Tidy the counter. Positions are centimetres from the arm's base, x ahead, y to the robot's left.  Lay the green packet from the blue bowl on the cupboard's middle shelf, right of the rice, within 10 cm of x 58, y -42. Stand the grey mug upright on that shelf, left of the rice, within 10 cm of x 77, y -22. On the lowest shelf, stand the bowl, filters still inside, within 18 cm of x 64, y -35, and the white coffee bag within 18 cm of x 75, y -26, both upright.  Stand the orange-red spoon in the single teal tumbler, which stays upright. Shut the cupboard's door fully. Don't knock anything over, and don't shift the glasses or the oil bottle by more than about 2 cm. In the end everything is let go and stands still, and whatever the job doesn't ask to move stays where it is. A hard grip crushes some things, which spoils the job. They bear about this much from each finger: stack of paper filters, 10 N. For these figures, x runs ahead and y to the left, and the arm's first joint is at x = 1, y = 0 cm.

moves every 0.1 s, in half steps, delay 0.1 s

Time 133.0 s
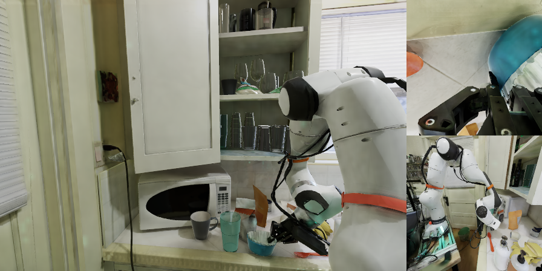C506 R569636445443574535419441493012e574489367

R498498498
R498498498
hold
R500490498
R500482498
R504464496
R506448496
R514422491
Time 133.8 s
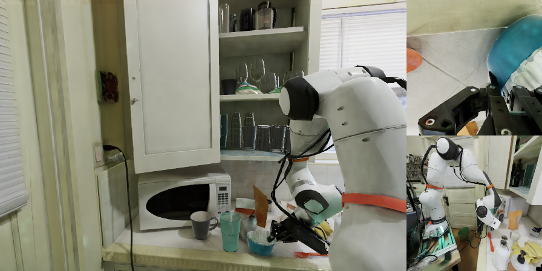C506 R570633447443574536419442492012e575487364

R521402485
R527372479
R533352477498506500500
R531334481498514498500
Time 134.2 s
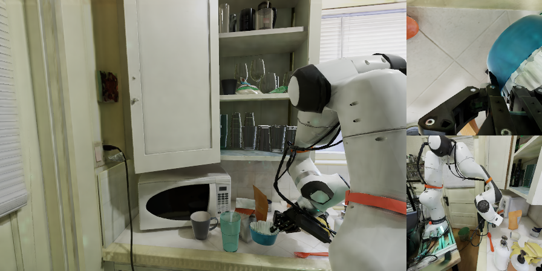C506 R574621447443574535419441492012e579483355

R527324483500522498500
R517322489502532496500
R508322494502540494500
R498326500504550492500
